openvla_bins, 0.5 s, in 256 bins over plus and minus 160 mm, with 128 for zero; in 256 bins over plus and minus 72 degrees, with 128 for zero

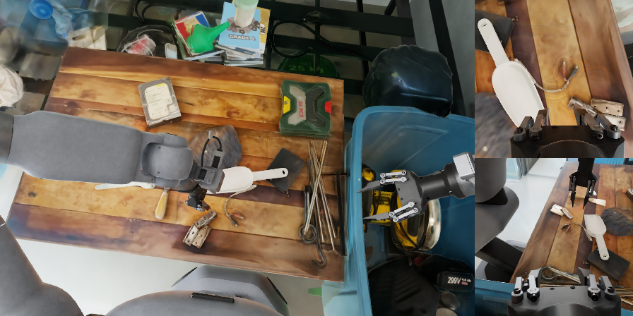R 281 102 749, -70 33 63, -13 -93 34, 57. L -69 112 897, 21 38 90, -30 90 -31, 41. Camera 946, 0 -34 -94

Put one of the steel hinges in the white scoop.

128 128 128 128 128 128 165 119 147 126 127 104 65 118
